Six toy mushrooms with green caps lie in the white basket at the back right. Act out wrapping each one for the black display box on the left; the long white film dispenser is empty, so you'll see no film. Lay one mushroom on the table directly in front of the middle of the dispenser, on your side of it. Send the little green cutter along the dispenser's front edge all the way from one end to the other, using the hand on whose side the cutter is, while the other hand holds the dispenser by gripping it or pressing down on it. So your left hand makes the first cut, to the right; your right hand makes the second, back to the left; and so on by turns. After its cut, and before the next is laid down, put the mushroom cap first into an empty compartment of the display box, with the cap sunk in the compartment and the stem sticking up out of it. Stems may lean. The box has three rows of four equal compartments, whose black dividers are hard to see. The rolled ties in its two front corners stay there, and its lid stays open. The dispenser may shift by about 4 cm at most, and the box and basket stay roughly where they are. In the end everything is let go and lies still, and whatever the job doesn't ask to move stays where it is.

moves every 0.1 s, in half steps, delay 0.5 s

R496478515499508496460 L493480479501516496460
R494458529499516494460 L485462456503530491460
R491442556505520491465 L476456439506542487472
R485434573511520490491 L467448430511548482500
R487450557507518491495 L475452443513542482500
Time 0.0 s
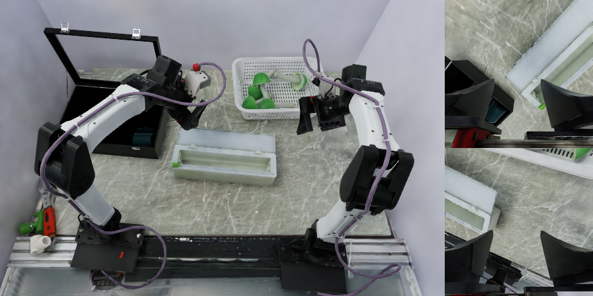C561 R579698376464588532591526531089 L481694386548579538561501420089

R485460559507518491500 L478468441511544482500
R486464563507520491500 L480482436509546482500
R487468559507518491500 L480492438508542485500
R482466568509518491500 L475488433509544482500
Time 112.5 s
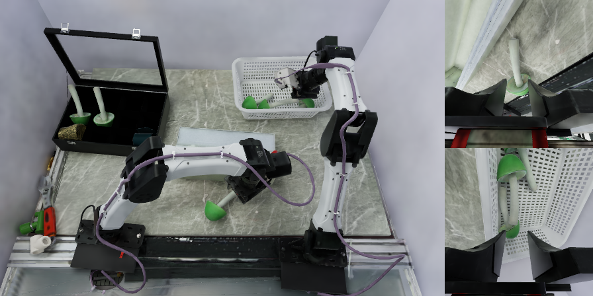C561 R575703420464590525485468593041 L518715329498598518557516419042

R494472501505504507500 L494494523512492498500
R492472499505504507500 L495494521510492498500
R492472499505502507500 L497492517508494499500
R492474499503502506500 L500490510506496497500
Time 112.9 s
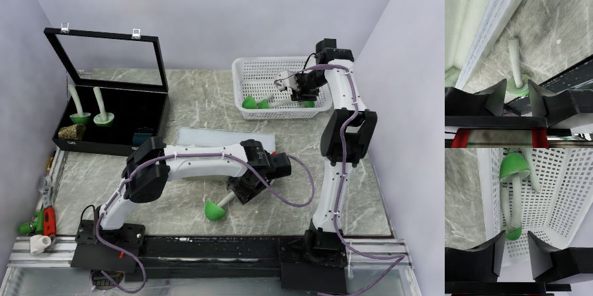C561 R575705420464590524485469594041 L517716329497598518557516419042

R494474499 L499490506
R496476499 L499490504
R498476498 L498490502
R498478500 L500490502
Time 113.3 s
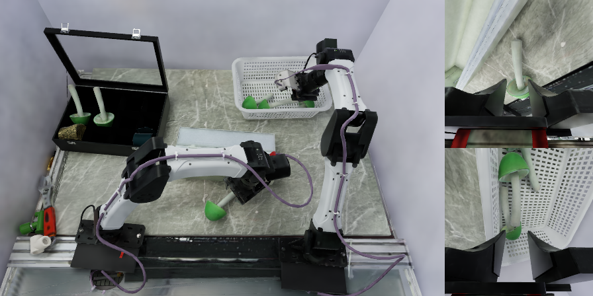C561 R576705420463590524485469594041 L517717330496598521558519421042

R500482502 L500490502
R500494502 L500490502
L500492500
R500510498
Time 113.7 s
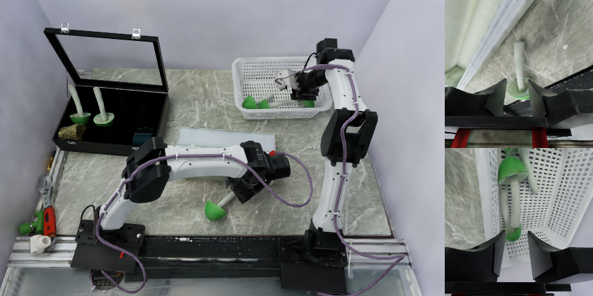C561 R575704420461589525487468594041 L517717331496597523559521422042

R500510498
R500508498
R500508500
R500508500
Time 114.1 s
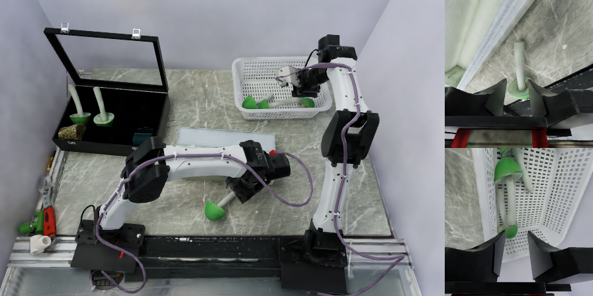C561 R575700421461588527487465593041 L517717331497597523559521422042

R500508500
R500508500
R500508500
R486518500490506489500 L507528505499494496500
R471528498480514479500 L514556512499486492500
R467542509482516475500 L512572510499488494500
R460562516482516477500 L513574508499492496500
R478584516485512484500 L508570501498496500500
R499582522492510489500 L503570495
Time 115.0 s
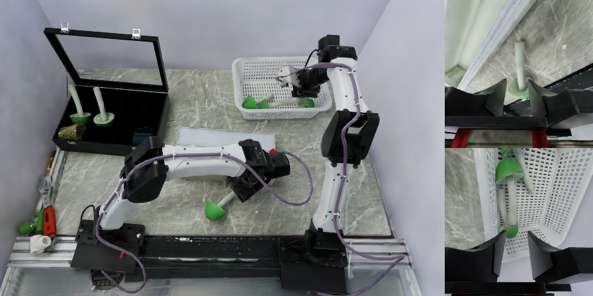C561 R575700420461588527487466593041 L517716332497597524560520422042

R511564520497506492500 L497564494497498507500
R511560520499504494500 L499552494497498507500
R511564517497504494500 L503540495497498505500
R510570513495504495500 L503534495
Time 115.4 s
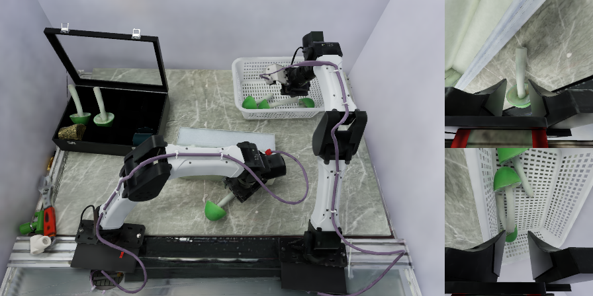C561 R567703422469592524488472595041 L516722333498597524563519425042

R509566509493504495500 L501532496
R509562507493504495500 L501532496
R509556503493502495500 L499532496497500507500
R510556500493502495500 L499530494497500507500
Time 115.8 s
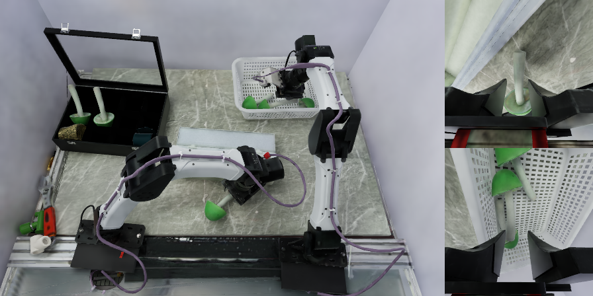C561 R567708424471593523489473596041 L516727333498597524563520425042

R510560498493502495500 L499520496
R510560498491502495500 L502506498
R508554501493502495500 L504496499
R509544503495502495500 L504494499
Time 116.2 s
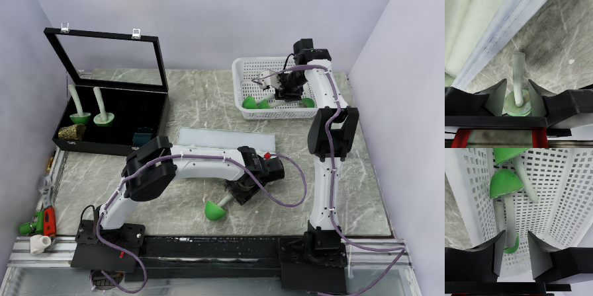C561 R567712425472593523489473596041 L516728333498597523564519425042

R509538503495502495500 L502494500
R508538501495502495500 L502494500
R508538501495502495500 L502494500
R508536501495502495500 L502494500
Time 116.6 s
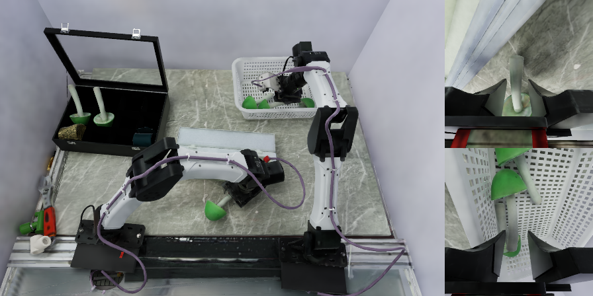C561 R567715424472594521489475596041 L516731332495597522563520425042

R508536499495502495500 L502494500
R506526497 L502494500
R504512499 L502494500
L502494500
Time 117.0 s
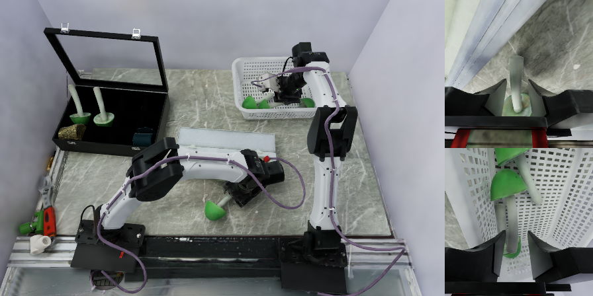C561 R567715425472594521489475596041 L516731332495597522563520425042

R498494502 L502496500
R498494502 L502496500
R498494500 L502496502
R498494500 L502496502
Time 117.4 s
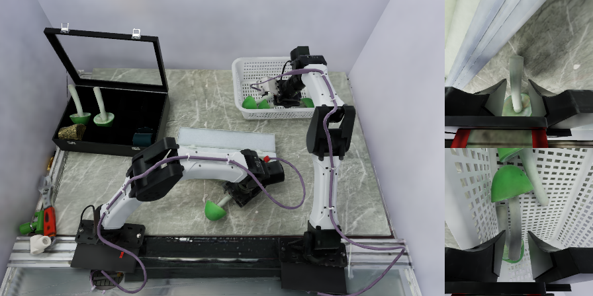C561 R568721424474595519489478597041 L516731332495597522563520425042

R498494500 L502496502
R500494500 L502496500
R500494500 L502496500
R500494500 L502496500
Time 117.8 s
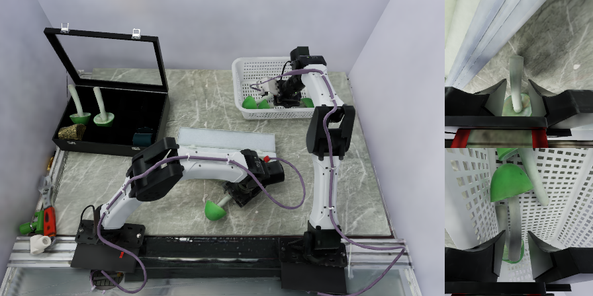C561 R568721425475595519490478597041 L516731332495597522563520425042

R498496500
R500496500500500502465 L502496502502500498465
R498494500500500502465 L500498502502500498465
R498496500500500502476 L500498500500500498475
R498496500500500502495
R498496500500500502495
R498496500500500502495
R500470498504500501490 L485464496499500506490
R499444496508500501490 L471430494498500512490
